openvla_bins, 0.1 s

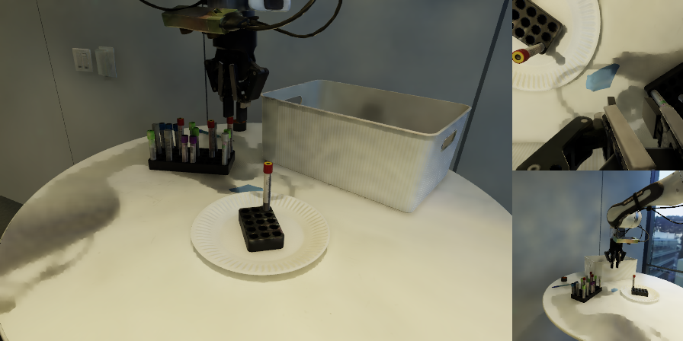R -39 -106 637, -3 89 45, -74 -32 60, 30. Camera 346, 3 -90 -44

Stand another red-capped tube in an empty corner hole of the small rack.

123 123 137 128 127 127 86
